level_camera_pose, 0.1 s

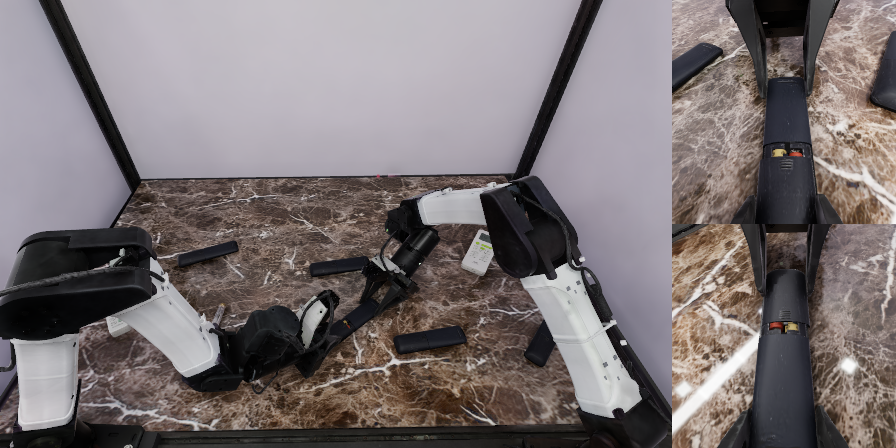R 71 649 456, -62 57 -54, -65 1 76, 37. L -15 644 386, 67 49 56, 64 1 -77, 36. Camera 663, 0 68 74, 100 1 0
R518662364438557446435501576037 L496661346567549556564501423036

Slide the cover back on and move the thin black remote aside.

R518662364438557446436501576000 L497663348566551555563501423026
